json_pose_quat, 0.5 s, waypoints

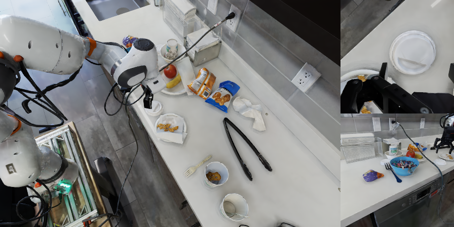R 505 74 76, 1 1 -100, 65 76 2, 88. Camera 313 -444 880, 25 44 -86, 87 -49 0
{"arm": {"position": [0.505, 0.074, 0.076], "rotation": [0.001, 0.345, 0.938, 0.008], "gripper": 0.088}}

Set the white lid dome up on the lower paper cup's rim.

{"arm": {"position": [0.511, 0.074, 0.014], "rotation": [0.000, 0.349, 0.937, 0.004]}}
